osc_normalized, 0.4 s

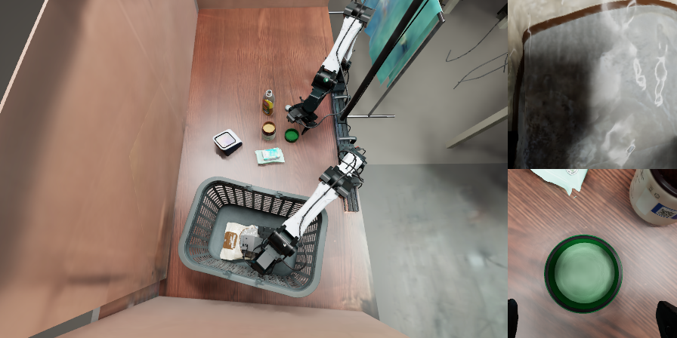R 225 67 67, 38 31 -87, 63 -77 0, 88. L 402 604 63, 34 0 -94, -11 -99 -4, 93. Camera 411 651 1072, 1 -35 -94, -100 0 -1

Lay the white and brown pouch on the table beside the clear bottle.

[0.000, 0.000, 0.000, 0.000, 0.000, 0.000, -0.76, 0.004, -0.003, 0.001, -0.004, -0.003, -0.005, -0.65]
